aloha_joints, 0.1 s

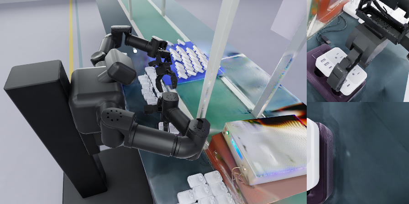R joints -83 -29 105 -123 11 23 78, 292 8 48, 0 0 -100, 25 97 0, 102. L joints 70 104 63 -110 19 -35 -49, 356 141 223, 1 -74 -67, -52 56 -64, 105. Camera 22 -679 1002, 20 69 -70, 96 -28 0
[1.216, 1.819, 1.095, -1.921, 0.334, -0.606, -0.862, 0.98, -1.448, -0.507, 1.841, -2.144, 0.196, 0.396, 1.367, 0.95]

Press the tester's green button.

[1.216, 1.819, 1.095, -1.921, 0.334, -0.606, -0.862, 0.97, -1.467, -0.516, 1.817, -2.167, 0.174, 0.403, 1.392, 0.94]
